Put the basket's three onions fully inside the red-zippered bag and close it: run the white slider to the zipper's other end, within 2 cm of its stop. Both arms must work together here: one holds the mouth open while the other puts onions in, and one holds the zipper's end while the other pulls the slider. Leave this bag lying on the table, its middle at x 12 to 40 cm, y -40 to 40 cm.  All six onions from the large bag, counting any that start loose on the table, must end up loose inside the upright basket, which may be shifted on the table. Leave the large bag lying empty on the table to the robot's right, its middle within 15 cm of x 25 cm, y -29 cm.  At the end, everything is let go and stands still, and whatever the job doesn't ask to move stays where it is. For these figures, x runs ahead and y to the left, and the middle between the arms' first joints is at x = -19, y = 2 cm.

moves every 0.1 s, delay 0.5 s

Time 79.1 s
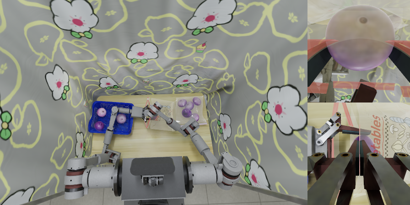C569 R497796341502594534600499497001e557779300 L505808339598520494506500600077e411805260

hold
hold
hold
hold
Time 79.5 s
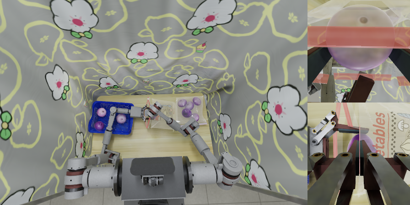C569 R497795341502594534600499498001e556779300 L504805339599514494506500600077e409806259

hold
L500498500
L500496500
L500495500
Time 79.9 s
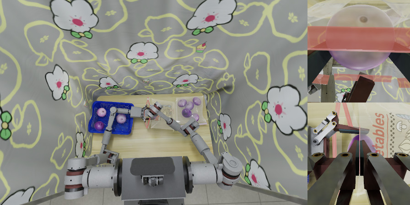C569 R497795341502594534600499498001e556779301 L504805339599514494506501600077e408806259

L500494500
L501494500e490499504
L501495500e489499504
L500497499
L501498499
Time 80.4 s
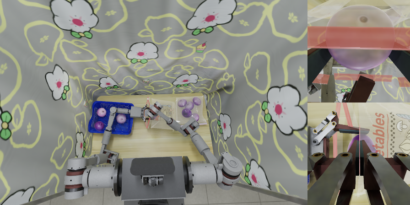C569 R496795341501594535600499498001e556779301 L503804339599515494506500600077e407806260

L501498500
L501498500
L501498500
hold
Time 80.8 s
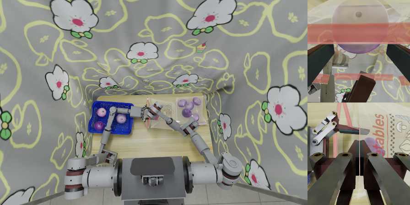C569 R496794341501594535600499498001e556779301 L503804339599516494506501600077e405806260

hold
hold
hold
L490499501
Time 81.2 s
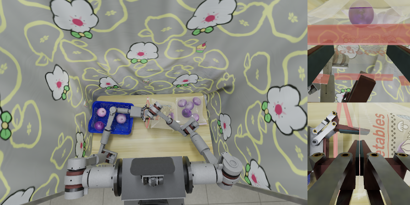C569 R496794342501594535600499498001e556779301 L503803339599516494506501600077e405805260

L481499502
L472496504
L467493506500499501500
Re505497505 L488480509498495508500
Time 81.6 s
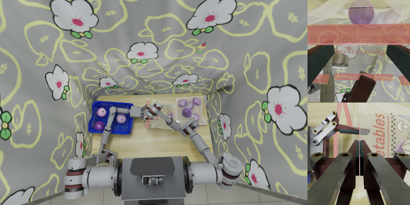C569 R496794342501594535600499498001e556779301 L503803339599516494506501600077e404805260

Re505497506 L510468511497492514500
R501492502500496500499 L523456509499492516500e520492524
R500485501500493500499 L528450510500492516500e528486537
R499479502500490500499 L523458509502494511500
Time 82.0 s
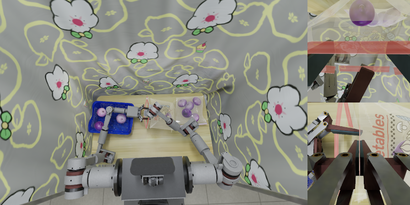C569 R495794341500594535600500499001e556778301 L494800339599514494506501600076e401805262

R500500500500500500498 L500500500500500500500
R500500500500500500500 L500500500500500500500
R499504498 L499503502500498503500
R500501500 L499500500
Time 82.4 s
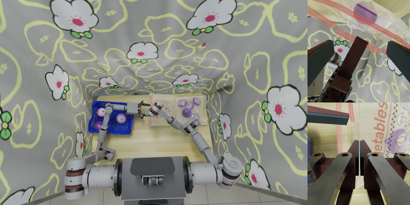C569 R498792343502594535600499499002e558777303 L500785344592538505492506600078e402803268

R500501499 L498502500
R499505499
R499506499
R500503498
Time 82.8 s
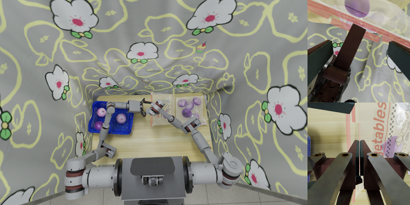C569 R499790343501594535600499500001e558776305 L500784345591541506491504600079e404801272

R499501498
hold
hold
R504501500 L496499498
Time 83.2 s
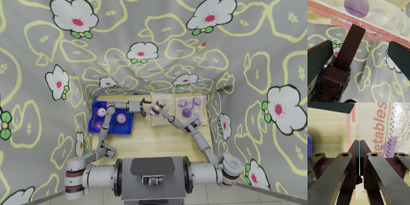C569 R498791343500593536600500500001e559776304 L500785345591542507491504599079e404801272

R509500500 L492499496
R512500500 L485499497498499496500
R514500501 L479499498498499493500
R513499501 L479504500499499494500
R511499501 L485503500500500495500
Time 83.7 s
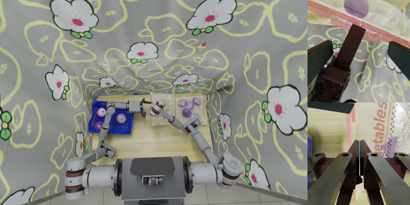C569 R498791343499593536600500501001e559777304 L500785344591541507491504600079e403801272

R506500501 L492503501
L496503502
L498503501
L499503501
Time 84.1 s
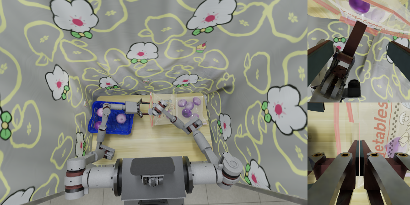C569 R502791343499594535600499504001e562778304 L495781343594533506491506599078e401803268

L499502501
L499502501
hold
hold
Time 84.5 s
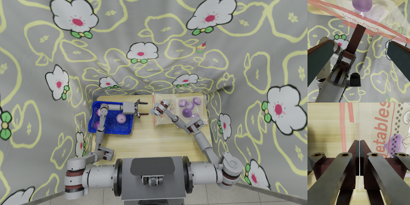C569 R505791343499594535600499504001e564778305 L492781342595530506492506599078e399803266

hold
hold
L499502501e501500499
L497505504502499502500e502500500
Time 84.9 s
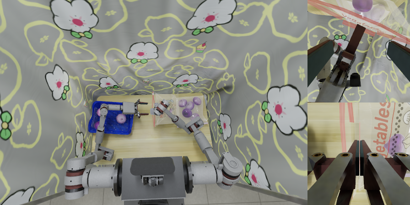C569 R505791343499594535600499504001e564778305 L492781342595530506491506599078e399803266

L493510508504498505500e503500501
L489514512505498508500e505499503
L485518516506497510500e507498505
L481521519507497512500e509498505
L475522521507497515500e510497507
L469523524507496516500e511497508
L464523524507495517500e512497507
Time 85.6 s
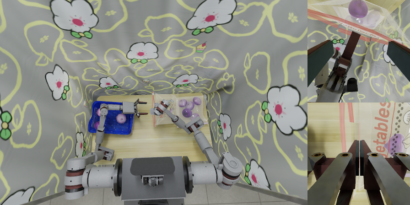C569 R505791343499594535600499504001e564778305 L489787345592537510489501599078e400803266

L458523523506494519500e513497507
L453522522505494520500e514496508
L448519519503493520500e514495509
L444516515502492521500e515495509
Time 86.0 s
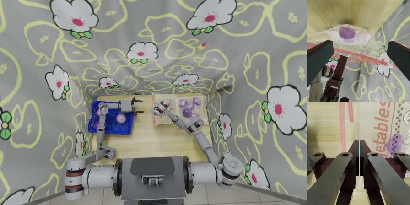C569 R505791343499594535600499504001e564778305 L478797354581555519485488598078e404802268

L441513510500492521500e515494509
L440510503498492520500e515494509
L440506496496492519500e516494509
L443503489494491517500e516493509
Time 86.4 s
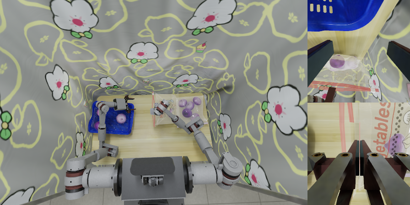C569 R505791343499594535600499504001e564778305 L456807362559575529482477596078e409801272

L446499484493490516500e515493508
L450497478492490515500e515493507
L456494473491490513500e515493507
L463492469491490511500e514493506
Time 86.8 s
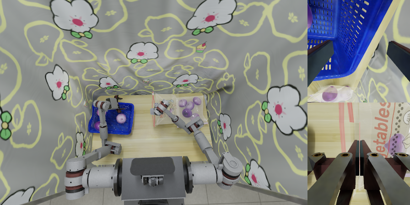C569 R505791343499594535600499504001e564778305 L430813363528591531478474594078e416799275

L469491467490490509500e513493506
L475491466490490508500e512493506
L481490467491490506500e511494505
L487490468491491504500e510494504
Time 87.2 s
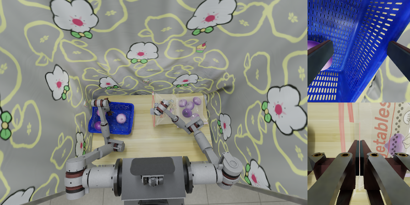C569 R505791343499594535600499504001e564778305 L408812352503598521470481593078e422796279

L491490472492492504500e509495504
L494491476494494503500e508496503
L497493481495495501500e506497502
L499495486496496501500e504497502
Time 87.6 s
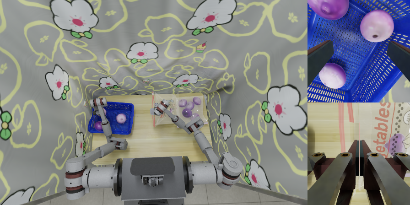C569 R505791343499594535600499504001e564778305 L397809339490599507459489591078e426793281

L500497492e503499501
L500499498e501500500
hold
hold
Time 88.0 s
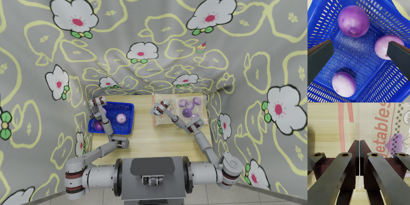C569 R505791343499594535600499504001e564778305 L394805327485599494450497586078e429791283

hold
hold
R498493500500497500499 L500509500
R495487500500495500499 L500517500
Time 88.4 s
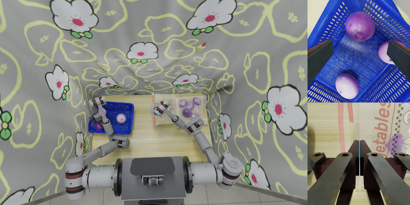C569 R505791343499594535600500504001e564778305 L394804325485598491447499585078e431791283

R493482501500493500499 L501535498e491517476
R493479501500492500499 L500549499e486522466
R492478501500492500499 L496550496
R492479501500492500499 L495546494
R492479501501492501499 L496534494e483513477
R492478501501492501499 L497523495e478511485
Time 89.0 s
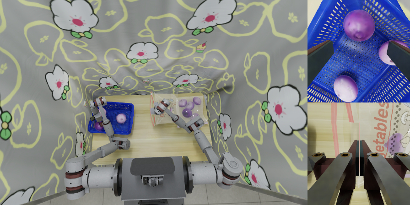C569 R504787343497594535599499510001e563775307 L394811325485599493447498585078e430794278

R492479501500492500499e488488504 L494514497
R492479501500492500499e487488503 L494509496
R492481500500493500499 L497502498500499500469e484504498
R494483501500494500499 L500497499499499500469e482503502
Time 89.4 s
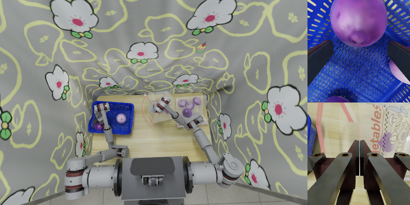C569 R501780344494594534598499521001e561770311 L393828325485599492447499585078e428800267

R497491500500496500499 L499496501500500500478
R499497500 L500497501500500500482
L500499500500500500482
L500500500500500500482e493501500
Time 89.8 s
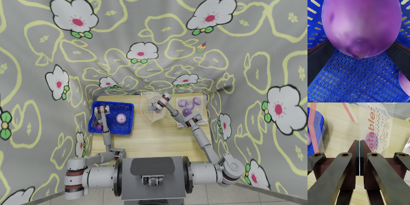C569 R498770344489594533594499533001e557765313 L391834323485599492447499584070e422803262

Le494501500
hold
hold
hold
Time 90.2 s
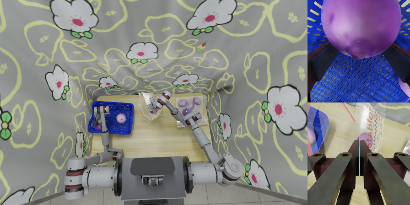C569 R497767344488594533593499536001e556762314 L391833323485598491447500585066e418804262

hold
L501489501
L503478502
L505458505501501496490
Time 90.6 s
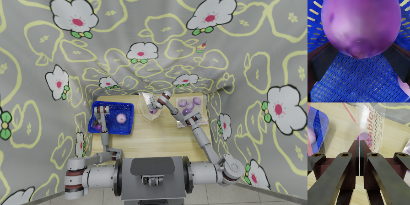C569 R497768344488594533593499536001e556762314 L391833323485598491447500585066e417804262

L506443505501502493490e494482544
L515448520505505490490e499478545
L522458533508507488490
L533471543511509487490
L540481552514510488490
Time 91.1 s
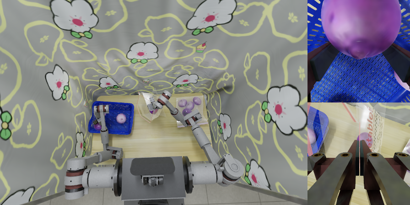C569 R497768344488594533593499536001e556762314 L392823323487599490447502585066e417801269

L545483549515511488490
L548481544515511488490e511492508
L553473528511513485490e510488511
L555467513506515482490
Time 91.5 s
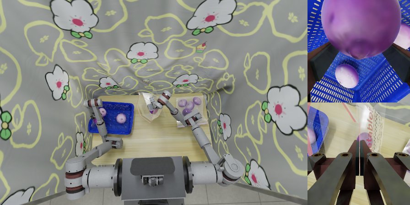C569 R497768344488594533593499536001e556762314 L401805336503600502456499590066e419793284

L555461497500516480490
L553459485496517479490
L551457478496516479490e520476515
L549457472496515481490e506487510
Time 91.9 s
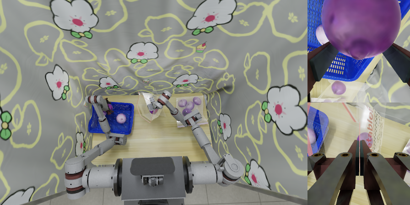C569 R497768344488594533593499536001e556762314 L419798352521596519469488594067e426788289

L545459470496515483490
L545460471496516482490
L541467476496513484490e496502501
L536476480496510488490e494505498
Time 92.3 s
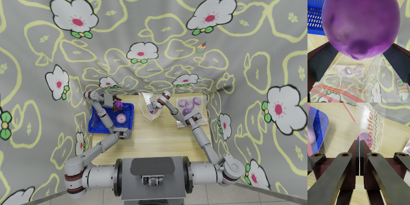C569 R497768344488594533593499536001e556762314 L442782350552585510490494599067e435778297

L531486486496498504490
L529494491494487518490
L530499494495485522490e501494508
L527506497495484524490e502491510
